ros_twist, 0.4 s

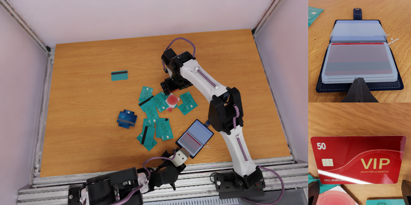R 436 -93 19, -2 0 -100, 31 -95 -1, 92. L 142 -88 16, 57 -70 -42, -77 -63 1, 0. Camera 68 32 864, 34 -1 -94, -9 -100 -2

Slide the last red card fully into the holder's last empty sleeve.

right_twist: {linear: {x: 0.001, y: 0.000, z: -0.004}, angular: {x: 0.00, y: 0.00, z: 0.00}}
right_gripper: {position: 0.093}
left_twist: {linear: {x: 0.000, y: 0.000, z: 0.000}, angular: {x: 0.00, y: 0.00, z: 0.00}}
left_gripper: {position: 0.000}
